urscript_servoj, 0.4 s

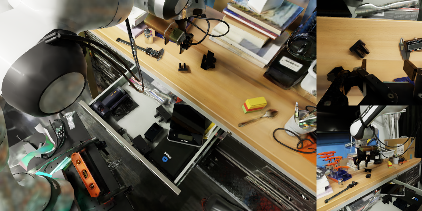R joints 3 29 18 -93 -9 123 6, 653 215 447, 1 2 -100, -28 96 2, 72. Camera 287 -242 1052, 25 40 -88, 83 -55 -2
servoj([0.0533, 0.5087, 0.3084, -1.6260, -0.1605, 2.1510, 0.1045])
rq_move(45)

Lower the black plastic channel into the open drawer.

servoj([-0.0662, 0.5221, 0.3779, -1.6271, -0.2139, 2.1253, -0.4987])
rq_move(46)
